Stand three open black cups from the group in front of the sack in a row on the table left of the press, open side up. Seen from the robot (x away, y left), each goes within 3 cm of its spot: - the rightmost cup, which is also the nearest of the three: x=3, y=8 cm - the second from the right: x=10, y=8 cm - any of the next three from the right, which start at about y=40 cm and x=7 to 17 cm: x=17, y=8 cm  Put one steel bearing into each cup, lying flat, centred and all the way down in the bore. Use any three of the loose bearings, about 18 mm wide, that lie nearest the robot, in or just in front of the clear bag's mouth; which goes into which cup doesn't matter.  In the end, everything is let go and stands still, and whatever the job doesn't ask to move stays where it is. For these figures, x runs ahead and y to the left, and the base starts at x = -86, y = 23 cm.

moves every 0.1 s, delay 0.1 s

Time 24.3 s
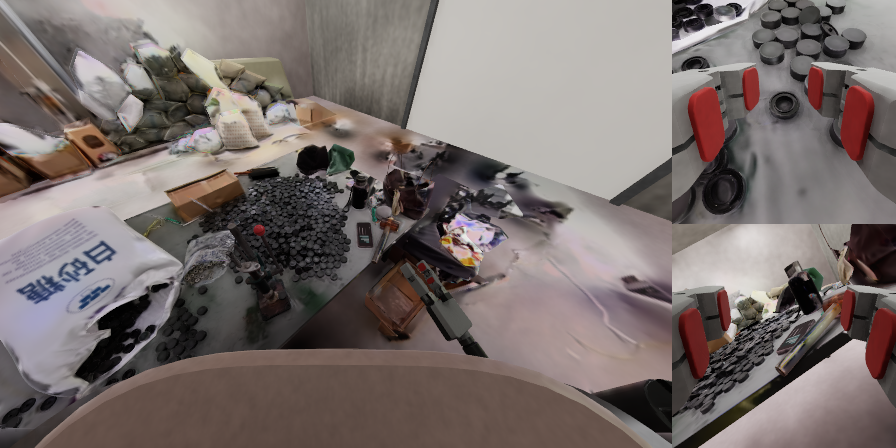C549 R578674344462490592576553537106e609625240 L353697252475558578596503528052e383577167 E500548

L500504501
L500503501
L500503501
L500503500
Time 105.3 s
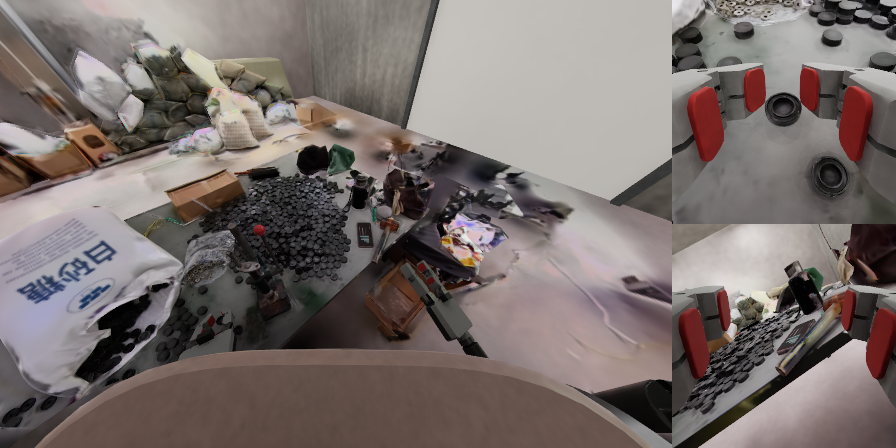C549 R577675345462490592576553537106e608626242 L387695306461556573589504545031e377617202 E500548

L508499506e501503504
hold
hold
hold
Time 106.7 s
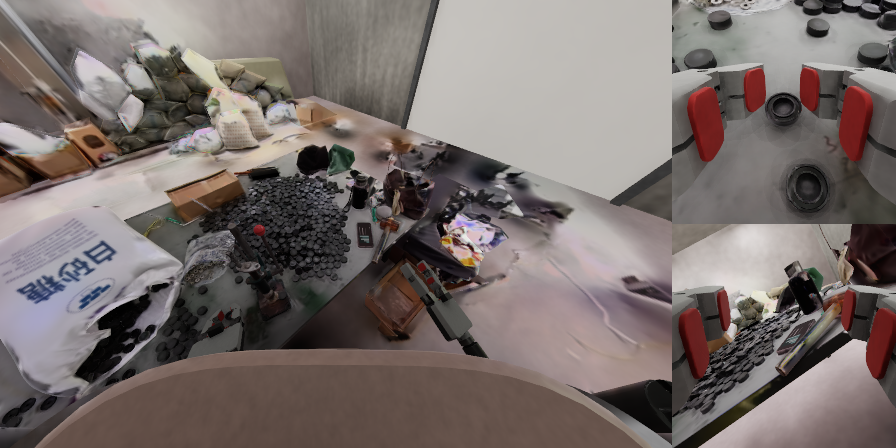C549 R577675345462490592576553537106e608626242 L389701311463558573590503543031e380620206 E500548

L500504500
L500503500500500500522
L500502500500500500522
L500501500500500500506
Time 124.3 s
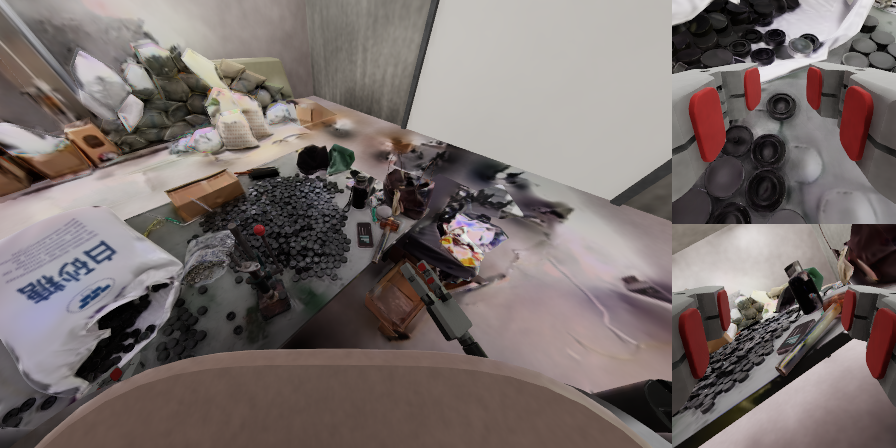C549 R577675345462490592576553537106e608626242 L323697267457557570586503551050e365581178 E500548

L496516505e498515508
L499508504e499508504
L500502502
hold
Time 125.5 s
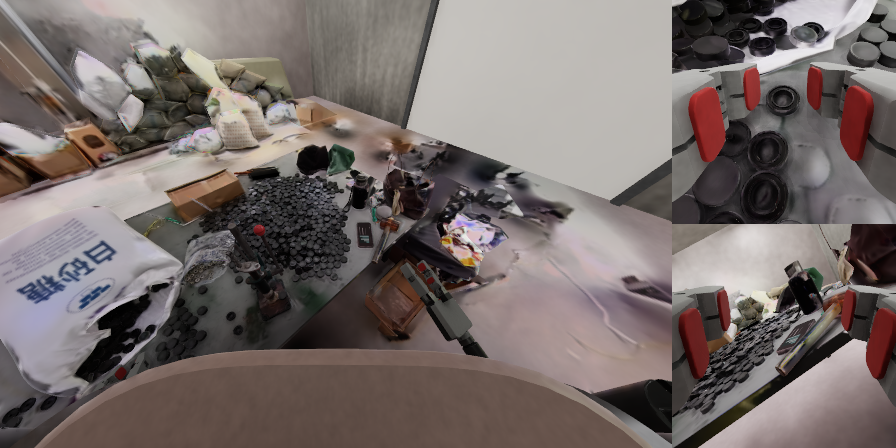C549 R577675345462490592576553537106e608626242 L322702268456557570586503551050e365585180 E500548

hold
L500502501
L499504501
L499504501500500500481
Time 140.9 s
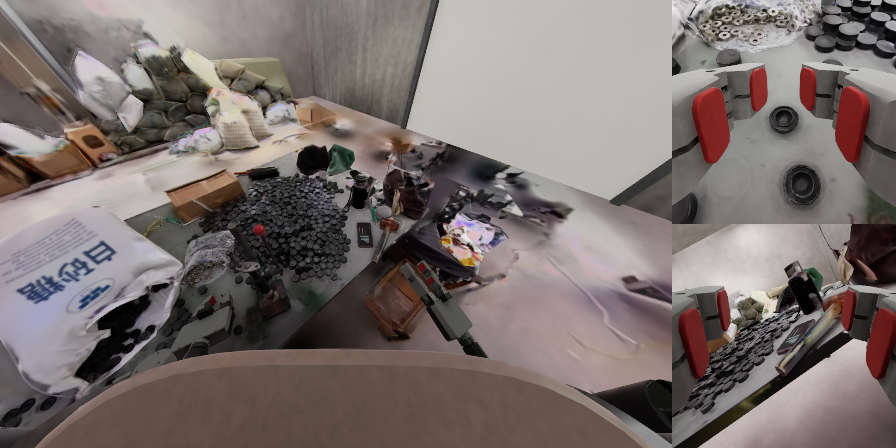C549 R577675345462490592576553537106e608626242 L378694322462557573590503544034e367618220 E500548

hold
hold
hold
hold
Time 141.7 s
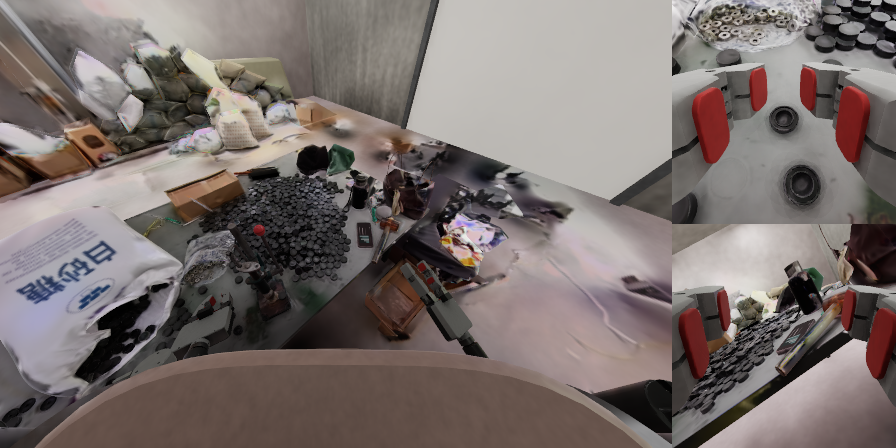C549 R577675345462490592576553537106e608626242 L378694322462557573590503544035e367618220 E500548

hold
L500500500499500500506
hold
hold
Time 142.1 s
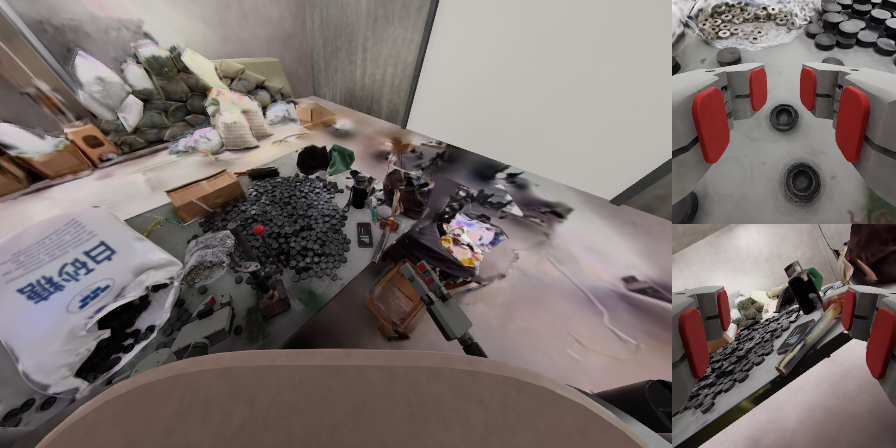C549 R577675345462490592576553537106e608626242 L378694322462557573590504544035e367618220 E500548

hold
L500501500500500500505
hold
hold
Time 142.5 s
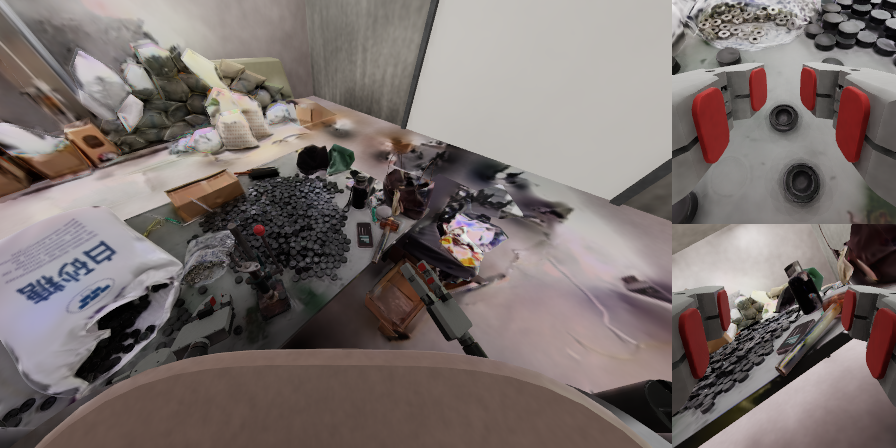C549 R577675345462490592576553537106e608626242 L378694322462557573590503544036e367618220 E500548

hold
hold
hold
hold
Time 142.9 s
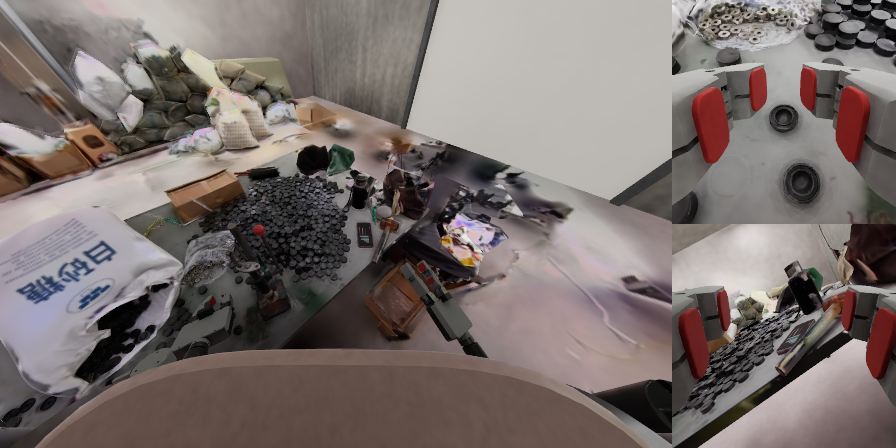C549 R577675345462490592576553537106e608626242 L378694322462557573590503544037e367618220 E500548

hold
hold
L500500500500500500506
hold
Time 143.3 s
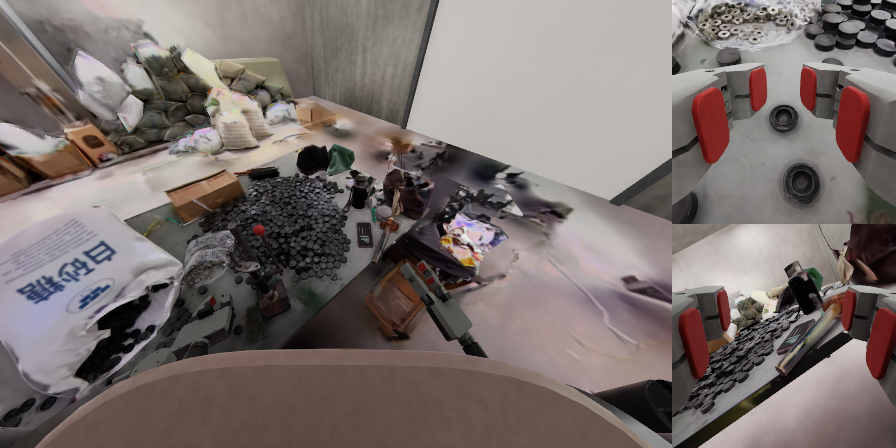C549 R577675345462490592576553537106e608626242 L378694322462557573590503544037e367618220 E500548

hold
hold
L500500499500500500505
hold
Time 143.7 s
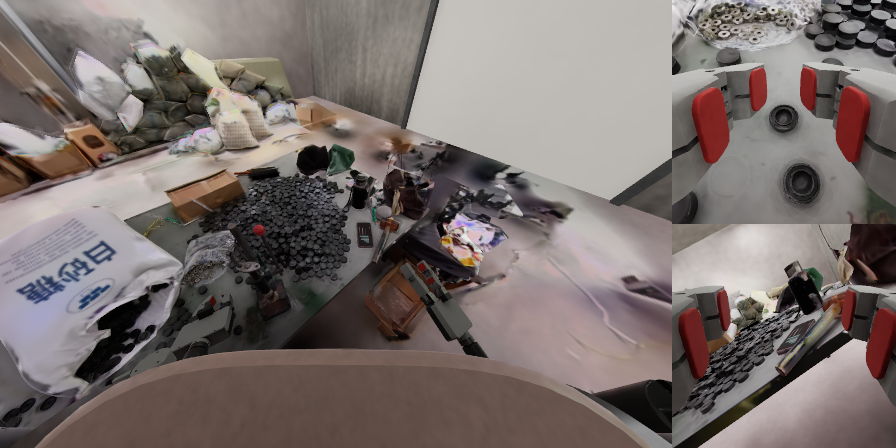C549 R577675345462490592576553537106e608626242 L378694322462557573590503544037e367618220 E500548

hold
L497500502501500500500e499500501
L491499509504500502500e497499503
L484498517508501504500e497499505
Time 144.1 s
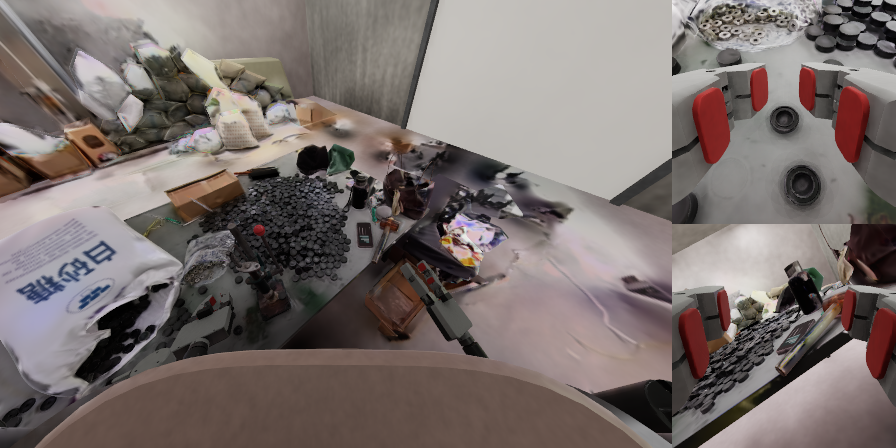C549 R577675345462490592576553537106e608626242 L377694323462556574590503544036e366618221 E500548

L478497523511502505500e495498507
L474498526512503505500e493498510
L474498529512506505500e493497511
L475499527510507505500e493497511
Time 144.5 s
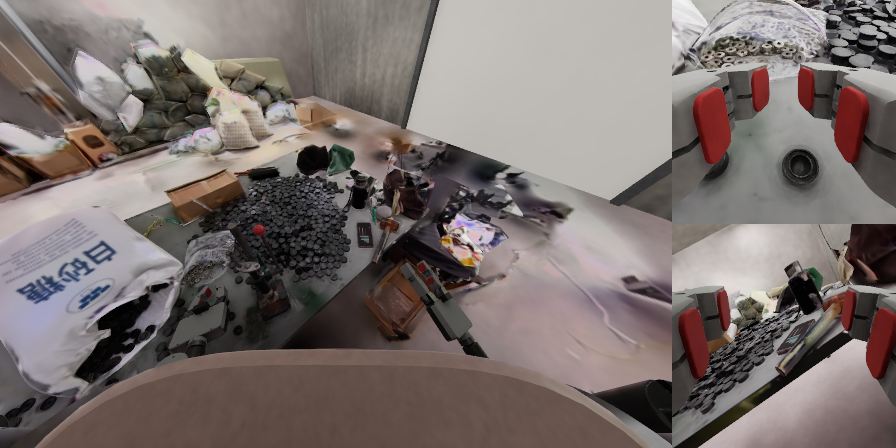C549 R577675345462490592576553537106e608626242 L368693333462541583591501541035e364617224 E500548

L475502524509508505500e493497512
L476506520507509504500e494497511
L478509515503508504500e494497509
L480509511501507503500e494497508
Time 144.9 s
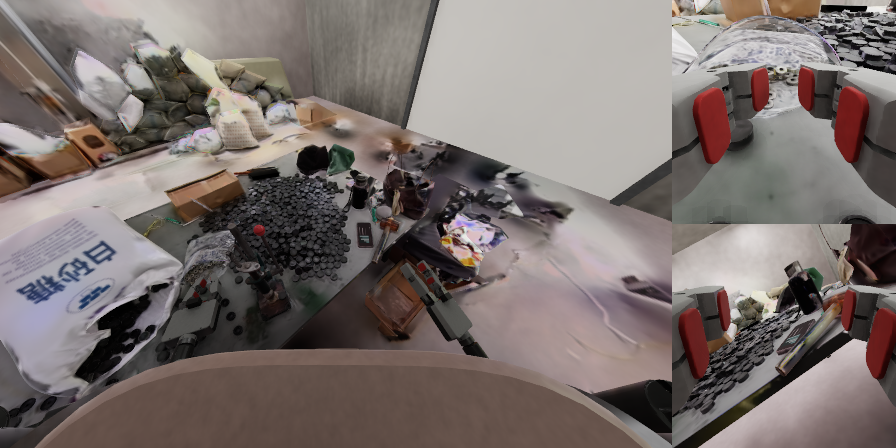C549 R577675345462490592576553537106e608626242 L358695343471528591595502530035e361616228 E500548

L484508506500505501500e495497506
L489505503500503501500e497498503
L497502501e500500501
hold
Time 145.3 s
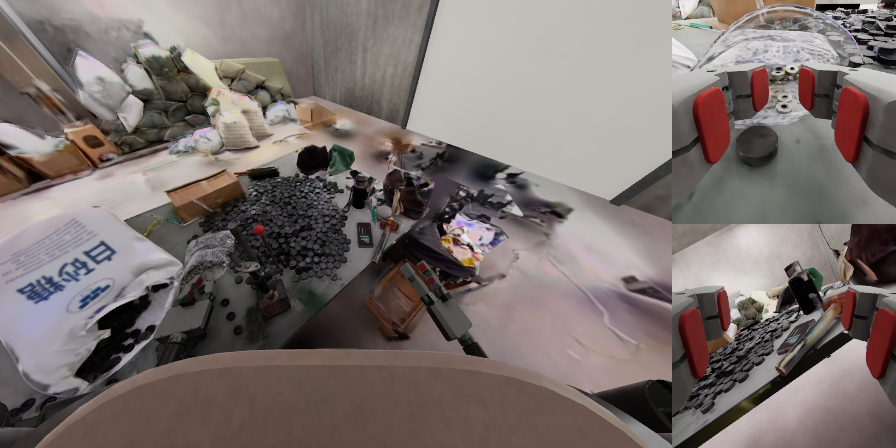C549 R577675345462490592576553537106e608626242 L352698345476527593597504524035e360615231 E500548

hold
hold
L500500500500500500505
hold
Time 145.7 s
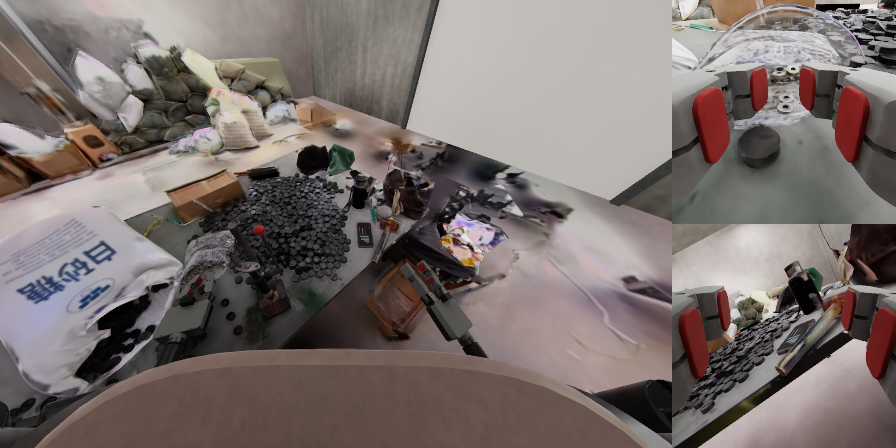C549 R577675345462490592576553537106e608626242 L352698345476527593597504524036e360615231 E500548

hold
hold
hold
hold
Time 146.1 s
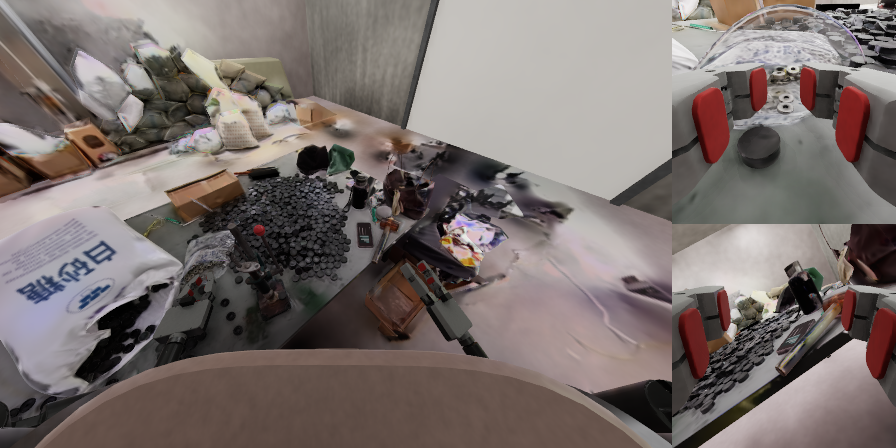C549 R577675345462490592576553537106e608626242 L352698345476527593597504524037e360615231 E500548

hold
hold
hold
hold
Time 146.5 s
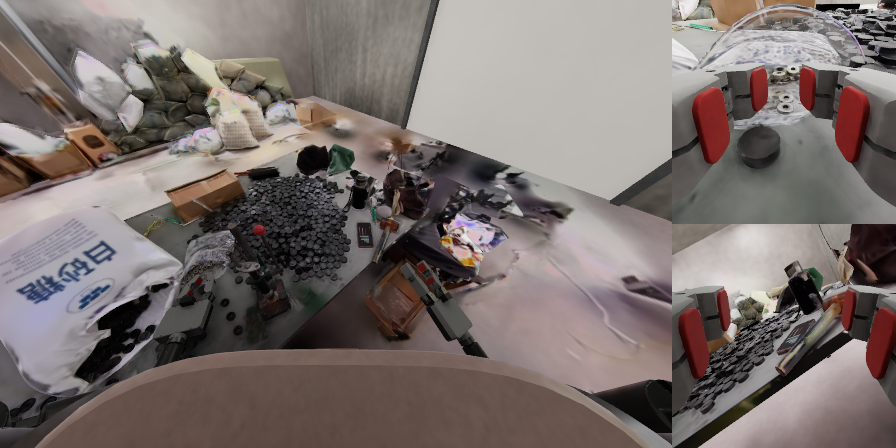C549 R577675345462490592576553537106e608626242 L352698345476527593597504524036e360615231 E500548

hold
hold
hold
L499503505e503502504
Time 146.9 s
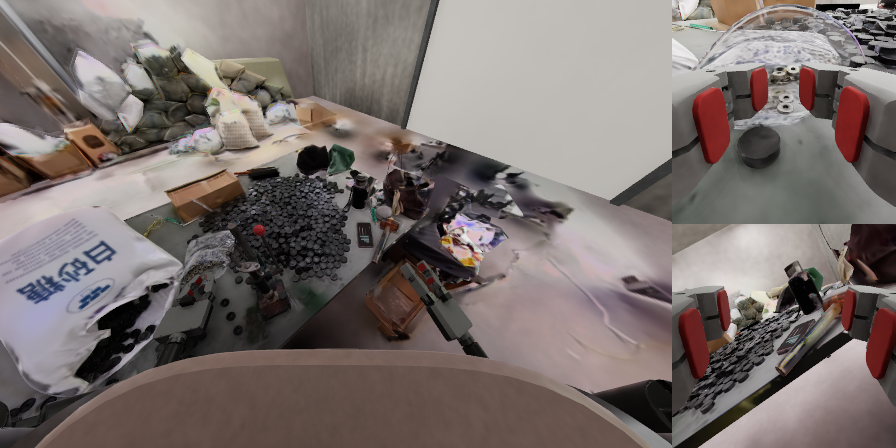C549 R577675345462490592576553537106e608626242 L352698345476527593597504524036e360615231 E500548

L499510512e509507512
L499511514e511508513
L500505508e506504507
L500500502
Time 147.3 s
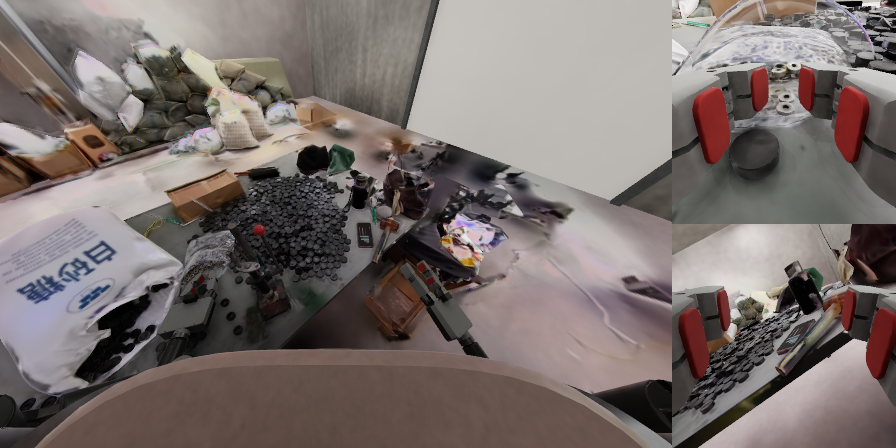C549 R577675345462490592576553537106e608626242 L351700349476527593597504524036e363617234 E500548

hold
hold
hold
L500501500500500500505
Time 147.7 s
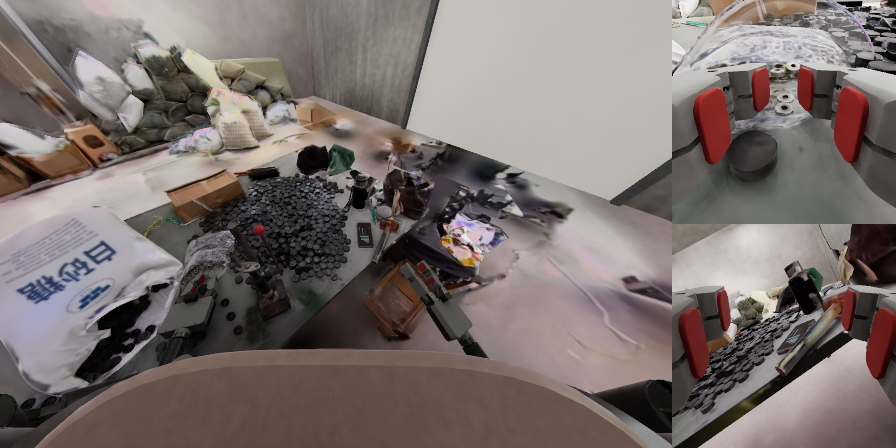C549 R577675345462490592576553537106e608626242 L351701349476527593597504524034e363617235 E500548

hold
hold
hold
hold
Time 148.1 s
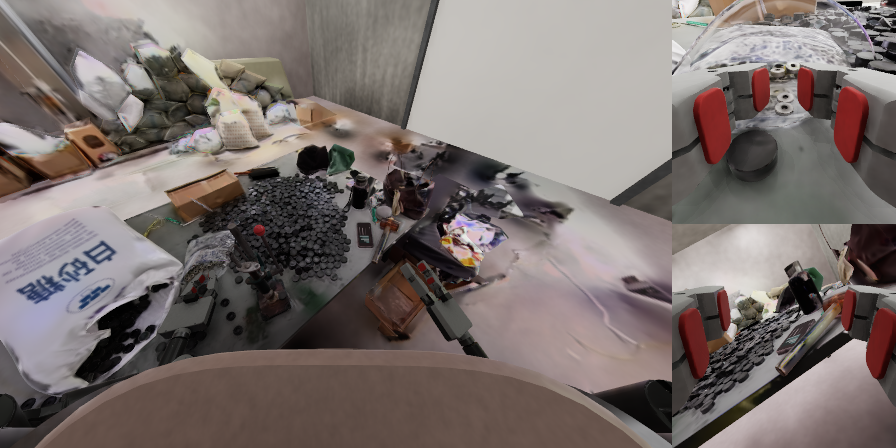C549 R577675345462490592576553537106e608626242 L351701349476527593597504524033e363617235 E500548

hold
hold
hold
hold
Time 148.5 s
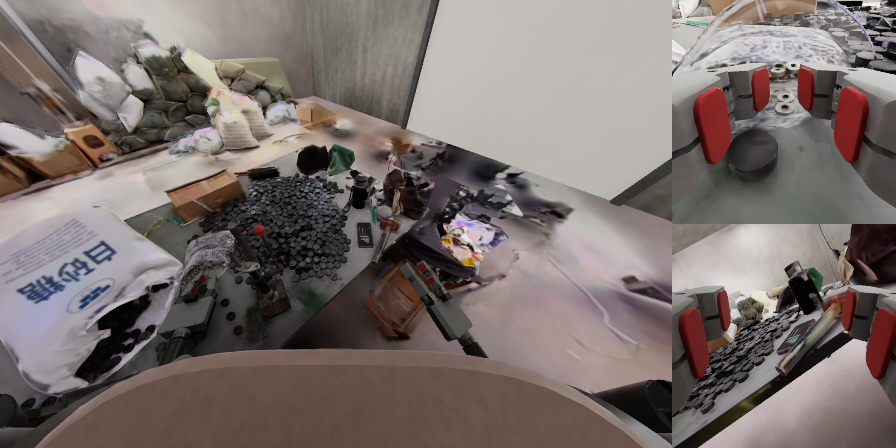C549 R577675345462490592576553537106e608626242 L351701349476527593597504524033e363617235 E500548

L500501501
L501502501
L501503501
L500503501
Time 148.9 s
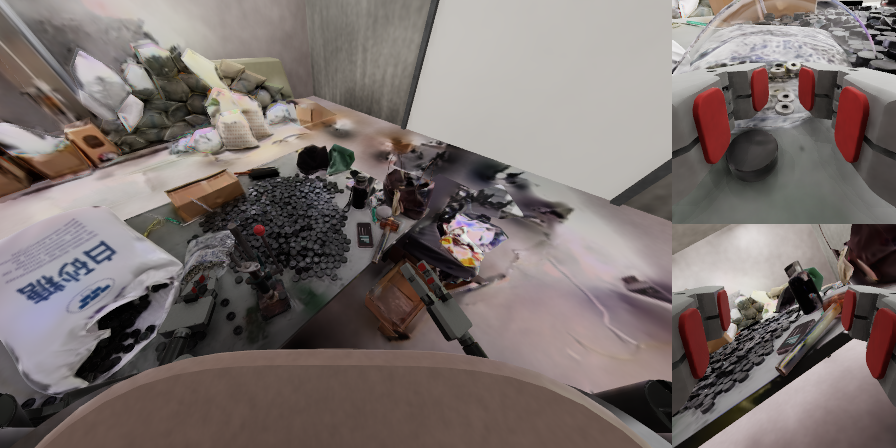C549 R577675345462490592576553537106e608626242 L351701350476527593597504524033e364618235 E500548

L500502501
L501503500
L501503500
L500503501
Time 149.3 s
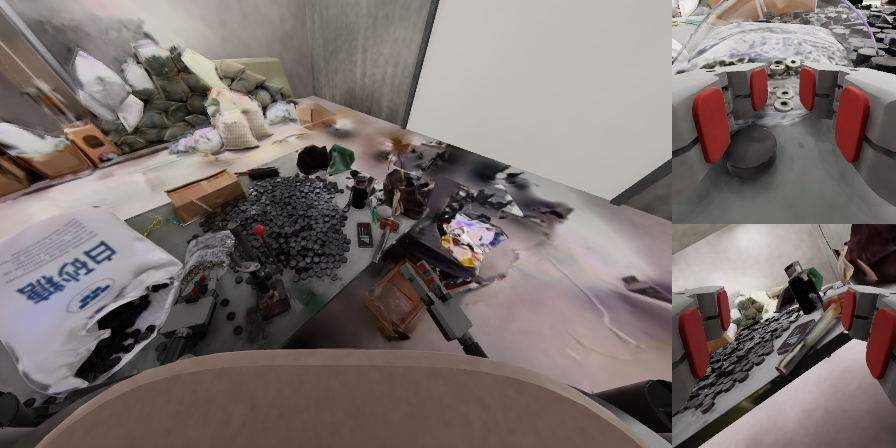C549 R577675345462490592576553537106e608626242 L351702350476527593597504524034e365618236 E500548

L500503501
L501502501
L501502501
L500503500
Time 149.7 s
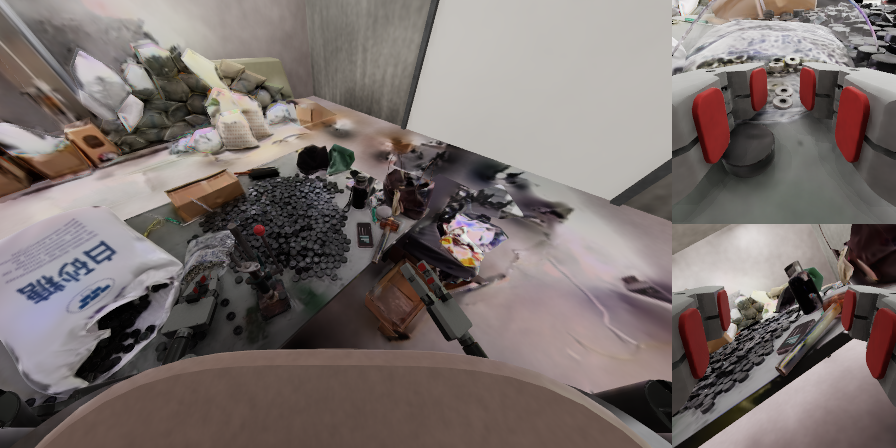C549 R577675345462490592576553537106e608626242 L351703350476527593597504524036e366619236 E500548

L500503500
hold
hold
hold
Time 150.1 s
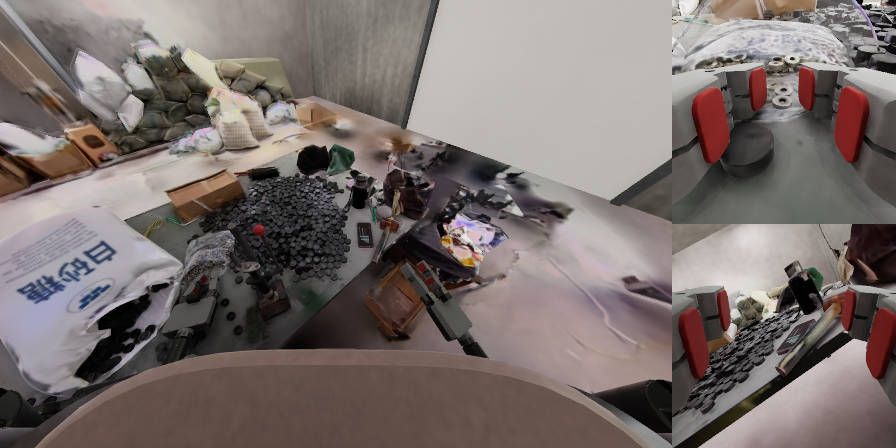C549 R577675345462490592576553537106e608626242 L352703350476526593597504524035e367619237 E500548

hold
hold
L500500500500500500486
L500500500500500500486
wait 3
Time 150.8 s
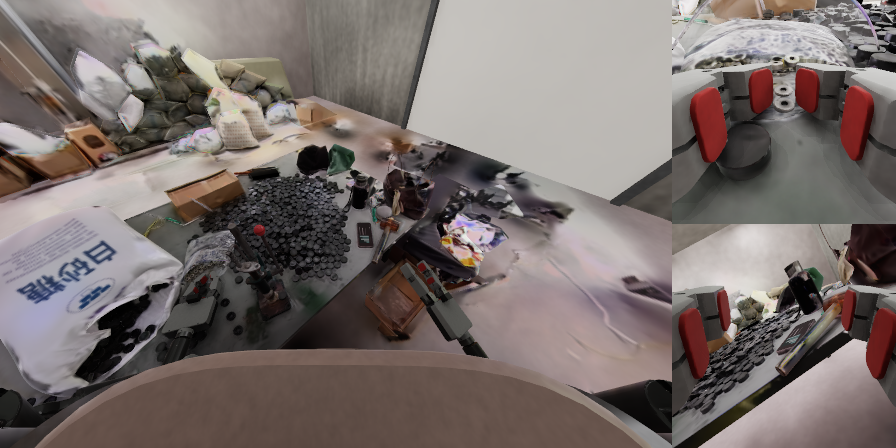C549 R577675345462490592576553537106e608626242 L352703350476527593597504524020e367619237 E500548

L500501500
L500495500
L500488500
L500489499
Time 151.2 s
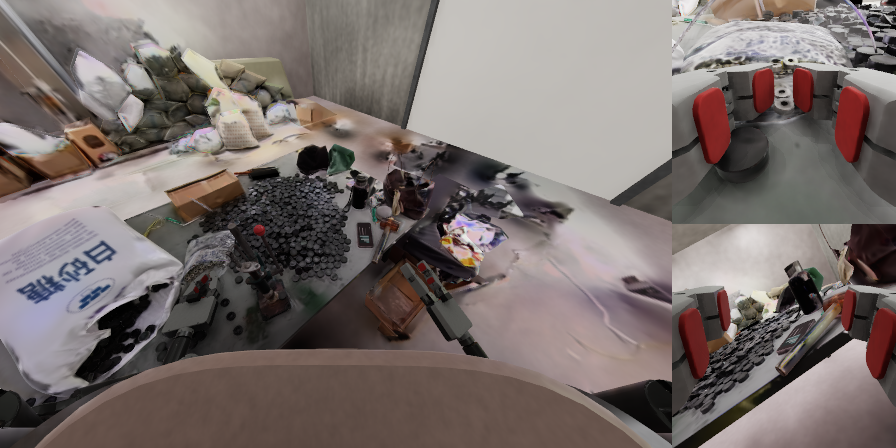C549 R577675345462490592576553537106e608626242 L352702350476527593597504524020e365619236 E500548

L500490497
L500488496
L501487496
L501489496
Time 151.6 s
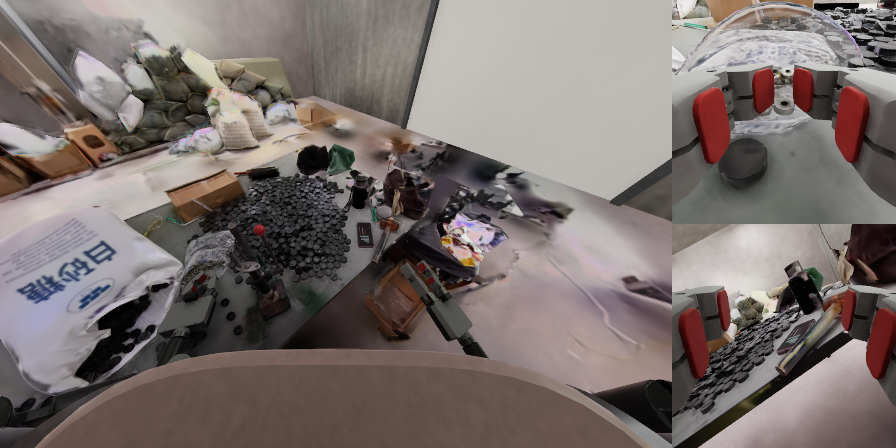C549 R577675345462490592576553537106e608626242 L353698349477527593597504523020e360615234 E500548

L500496498
hold
hold
hold
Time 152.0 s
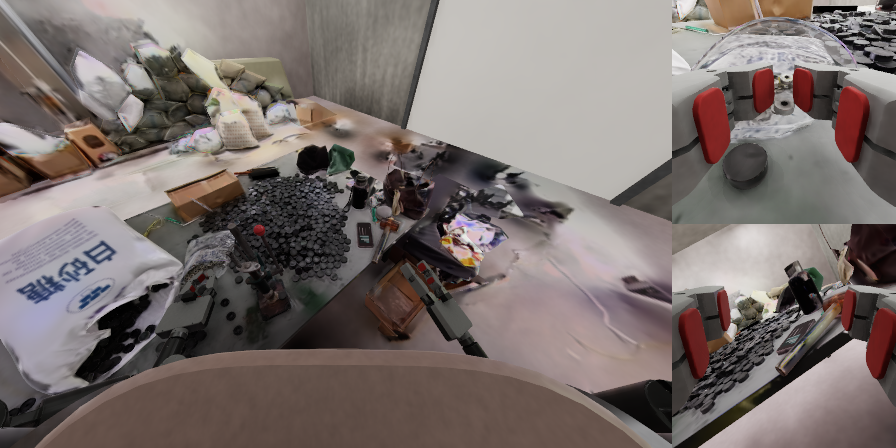C549 R577675345462490592576553537106e608626242 L353696349477527593597504523020e358614232 E500548

L502499499e500500499
L507496497500497499500e503502497
L514494493500494498500e507505494
L519494488499492497500e511508492
L521496482497490497500e513509490
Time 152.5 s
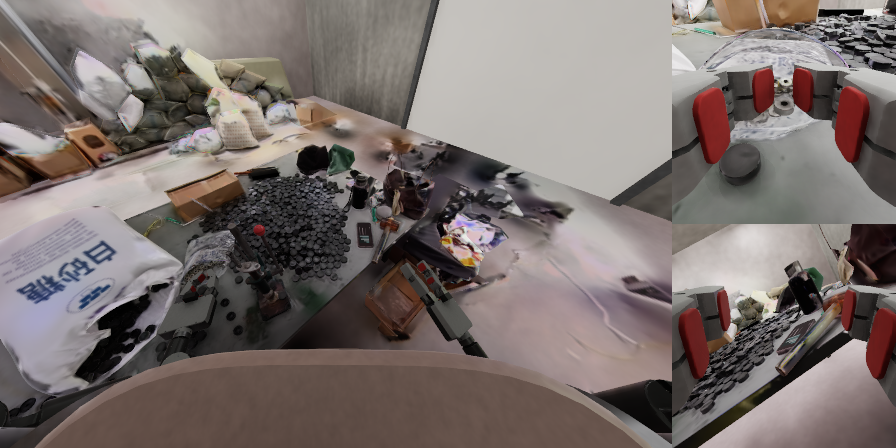C549 R577675345462490592576553537106e608626242 L356693347471528592596503529020e360615231 E500548

L523498476494488496500e515509489
L525502471491488494500e516509487
L527506468488490493500e516508487
L527508466486492493500e515507488
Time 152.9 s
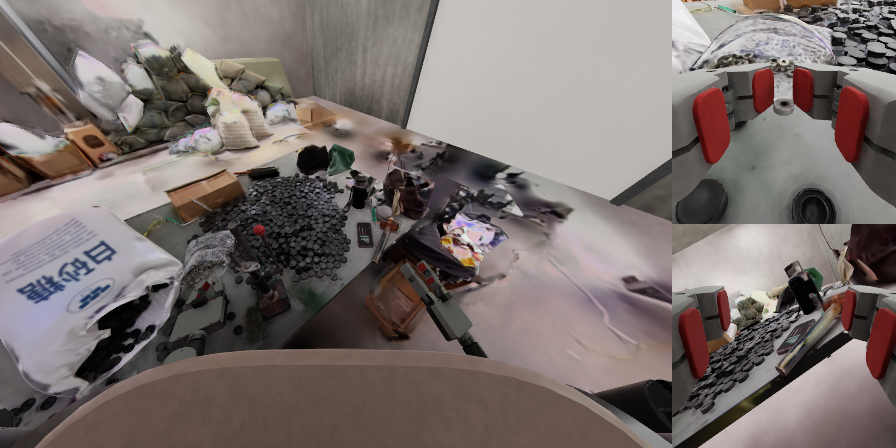C549 R577675345462490592576553537106e608626242 L366693336459539582590502544020e366619226 E500548

L528508466486494493500e515506489
L527508470488496493500e514505491
L522506477491498494500e511504493
L514503487494499496500e506502496
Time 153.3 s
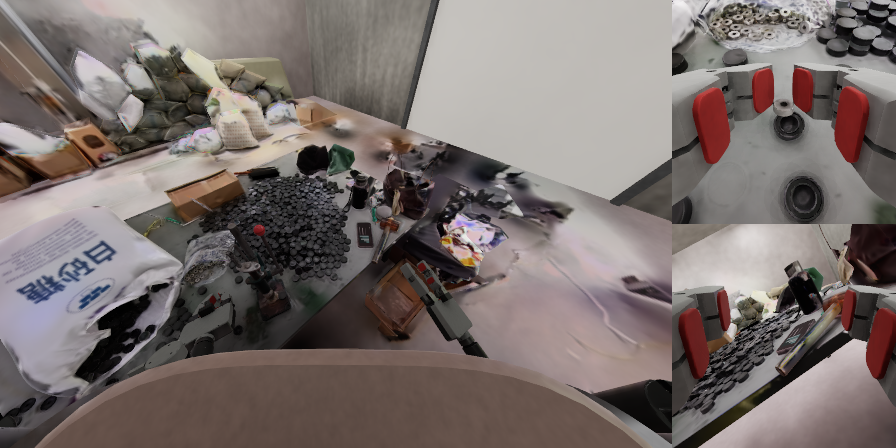C549 R577675345462490592576553537106e608626242 L377696323457558570586503550020e371621221 E500548

L505501495e503502499
hold
hold
hold
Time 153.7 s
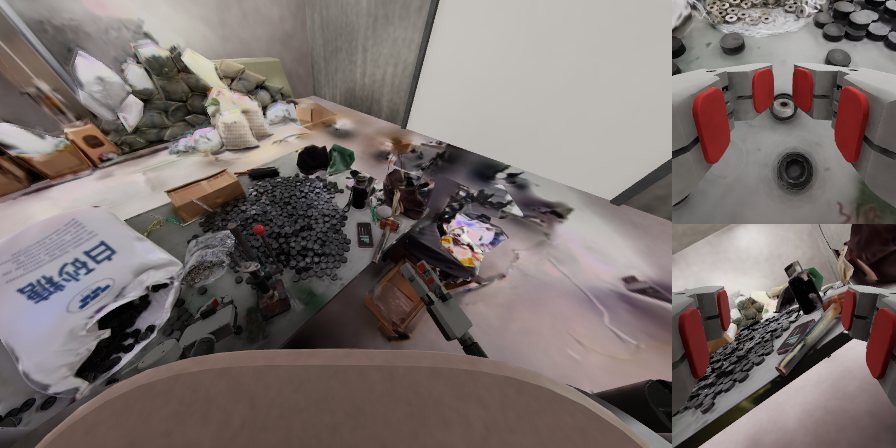C549 R577675345462490592576553537106e608626242 L379696320458561567586503551020e373621221 E500548

hold
L498505503e500501504
L495513508e497501510
L493513509e496500512
L495506505e498500507
L498501501
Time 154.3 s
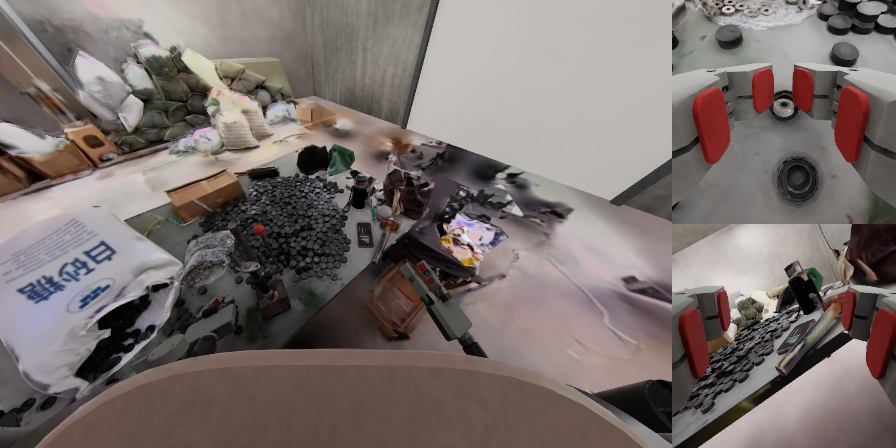C549 R577675345462490592576553537106e608626242 L378700322458562566586503551020e372621223 E500548

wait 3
L500501501
L500502502
L499502502
L499502503
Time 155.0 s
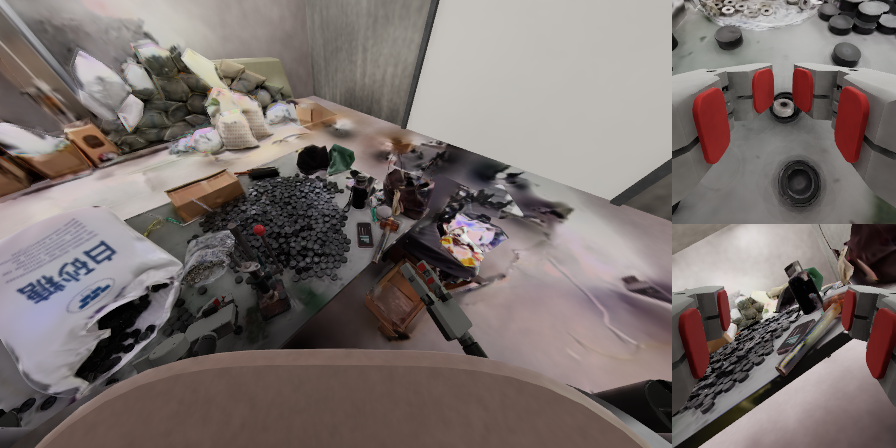C549 R577675345462490592576553537106e608626242 L377701322458562567586503551020e372621224 E500548

L500501502
L500501502
L500502502
L499502502
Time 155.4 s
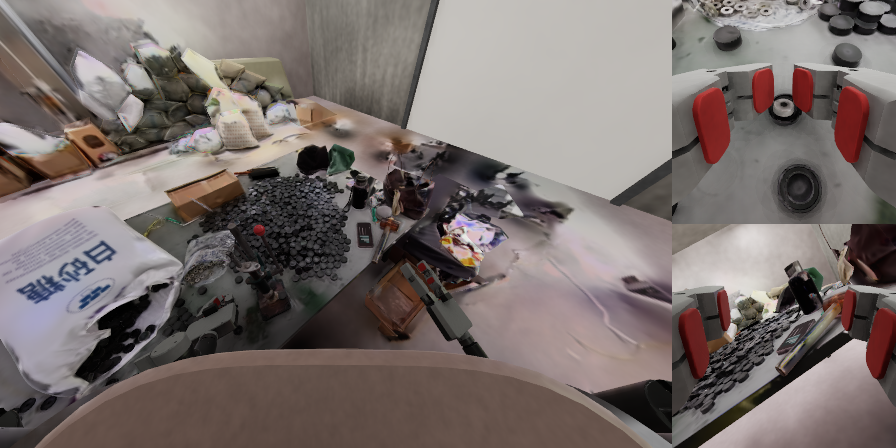C549 R577675345462490592576553537106e608626242 L377701323458562567586503551020e371621225 E500548

L499502501e497500507
L500502501e497500507
L500502502
L499501502
